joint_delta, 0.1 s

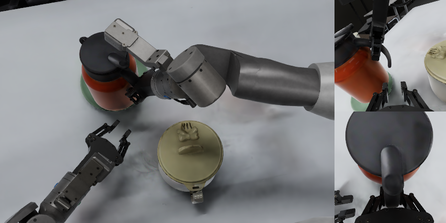R joints 68 25 -79 -97 110 49 -49, 472 53 178, 43 36 -83, 64 -77 0, 23. L joints -23 70 73 -113 -27 -16 13, 394 103 145, 68 -70 -20, -72 -60 -36, 25. Camera 133 61 870, 36 -8 -93, -23 -97 0

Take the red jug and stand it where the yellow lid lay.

R501500499500500499500477 L489476496511497519494501
